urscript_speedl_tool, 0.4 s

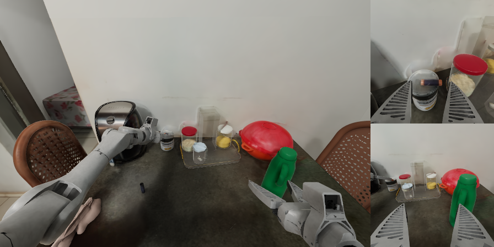R 280 426 330, -2 38 93, 100 3 1, 119. L -126 523 770, 36 50 79, 91 0 -42, 85. Base. Camera 662, 0 50 87, 100 1 0

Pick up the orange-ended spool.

speedl(in_tool([0.000, 0.000, 0.000, 0.00, 0.00, 0.00]), a=5) # right
rq_move(2) # right
speedl(in_tool([0.000, 0.003, 0.036, 0.00, 0.01, -0.01]), a=5) # left
rq_move(72) # left
set_base([0.000, 0.000, 0.000])
